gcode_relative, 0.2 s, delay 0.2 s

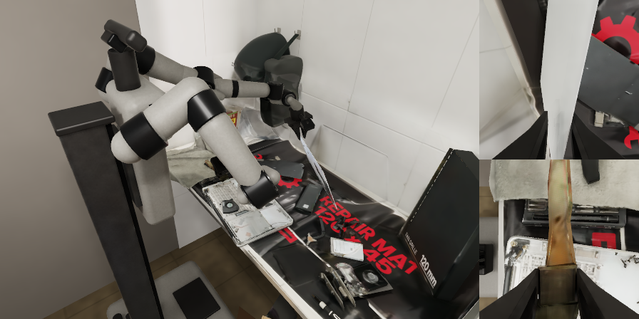R 281 63 102, -1 47 -88, 100 1 0, 33. L 636 -17 184, 18 -20 -96, -92 32 -24, 19. Camera -199 -740 802, 48 67 -56, 81 -58 0

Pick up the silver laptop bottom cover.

T1 G91 G1 X-7.2 Y28.3 Z-1.3 A0.0 B0.0 C0.0 S18.4
T2 G91 G1 X0.0 Y0.0 Z0.0 A0.0 B0.0 C0.0 S20.2
